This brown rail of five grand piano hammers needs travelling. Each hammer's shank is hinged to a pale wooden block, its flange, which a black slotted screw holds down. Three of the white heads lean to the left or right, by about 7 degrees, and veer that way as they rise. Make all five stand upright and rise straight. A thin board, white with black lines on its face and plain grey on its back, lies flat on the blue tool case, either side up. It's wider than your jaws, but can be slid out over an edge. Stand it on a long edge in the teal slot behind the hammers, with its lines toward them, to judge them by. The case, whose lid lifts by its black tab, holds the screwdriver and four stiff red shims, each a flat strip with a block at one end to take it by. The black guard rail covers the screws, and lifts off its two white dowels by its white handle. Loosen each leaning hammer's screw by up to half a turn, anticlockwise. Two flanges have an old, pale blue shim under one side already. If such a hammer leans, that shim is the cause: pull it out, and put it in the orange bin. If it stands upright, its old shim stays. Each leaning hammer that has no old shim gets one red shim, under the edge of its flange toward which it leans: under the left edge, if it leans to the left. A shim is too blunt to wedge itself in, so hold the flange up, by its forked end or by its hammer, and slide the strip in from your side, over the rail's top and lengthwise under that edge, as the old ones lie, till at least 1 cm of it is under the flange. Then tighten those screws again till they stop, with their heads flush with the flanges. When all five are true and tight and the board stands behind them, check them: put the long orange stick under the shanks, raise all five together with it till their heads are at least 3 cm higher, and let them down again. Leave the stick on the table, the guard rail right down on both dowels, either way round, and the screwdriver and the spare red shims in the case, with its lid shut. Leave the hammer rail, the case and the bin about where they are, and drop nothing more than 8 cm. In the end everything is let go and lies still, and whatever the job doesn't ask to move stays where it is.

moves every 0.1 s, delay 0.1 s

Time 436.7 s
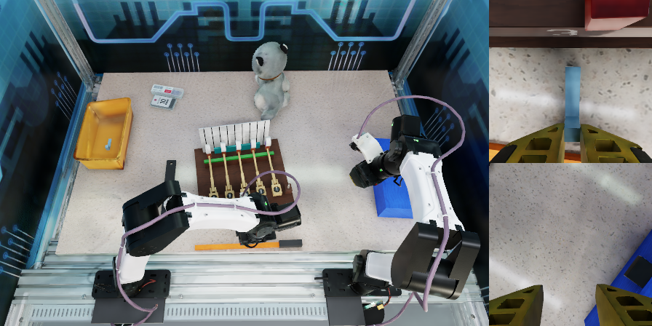C560 R578706363479593530583501556035 L505736330493598520599503516009

R473508476501483501500 L505459501
R471508474501482501500 L500453504501500496492
R469508473501480502500 L491452504501500497492
R474508476501483502500 L491460504
R476508476501484502500 L483463508501501497492
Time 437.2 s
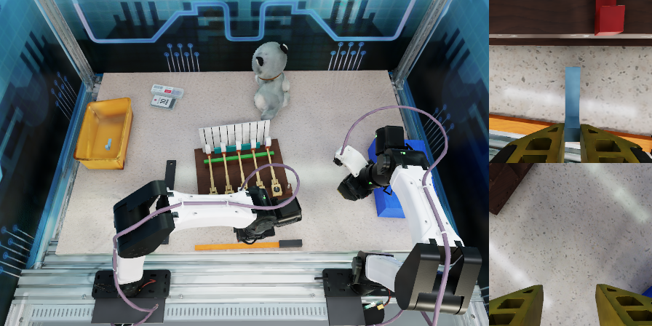C560 R568709355472592526568500573034 L503726329492598519599504516009

R477508477501484501500 L474467512501501497492
R473509474500483502500 L464469515501502497492
R473509474500483502500 L458472514
R474509474500483502500 L458475514501503499492
R474509473500483502500 L458478514501504500492
